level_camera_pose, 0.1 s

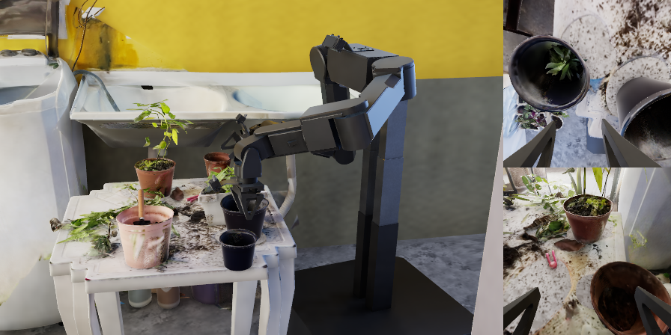R -84 675 2021, -88 38 -29, -32 -1 95, 99. L -15 674 1487, -2 100 -8, -35 7 94, 48. Camera 805, 0 34 94, 100 0 0
R479669755412538471468499595099 L496668622498600492465507594048

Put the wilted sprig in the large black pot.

L501665636498600491474509596050
